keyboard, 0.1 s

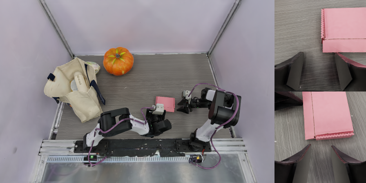R 260 925 415, -86 47 19, 22 1 98, 39. L 100 942 390, 9 31 95, 99 4 -11, 65. Camera 962, -2 87 50, 100 2 0

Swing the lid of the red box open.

L> r2 x1
